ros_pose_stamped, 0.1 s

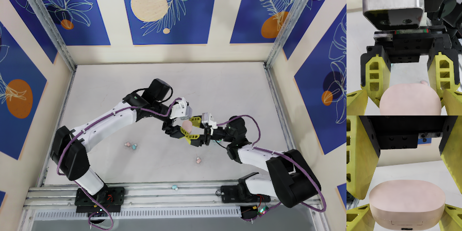R 214 -65 198, 17 99 -1, 99 -17 -3, 58. L 219 -63 230, -14 -81 -57, -98 18 -1, 72. Camera -179 -9 961, 52 0 -86, -2 -100 -1
right_pose: {position: {x: 0.2137, y: -0.0645, z: 0.1979}, orientation: {x: -0.551, y: -0.449, z: -0.530, w: 0.463}}
right_gripper: {position: 0.0583}
left_pose: {position: {x: 0.2186, y: -0.0626, z: 0.2299}, orientation: {x: 0.567, y: -0.680, z: 0.301, w: 0.354}}
left_gripper: {position: 0.0718}

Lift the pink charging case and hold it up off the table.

right_pose: {position: {x: 0.2136, y: -0.0646, z: 0.2009}, orientation: {x: -0.545, y: -0.450, z: -0.536, w: 0.462}}
right_gripper: {position: 0.0177}
left_pose: {position: {x: 0.2170, y: -0.0564, z: 0.2317}, orientation: {x: 0.568, y: -0.681, z: 0.296, w: 0.356}}
left_gripper: {position: 0.0724}
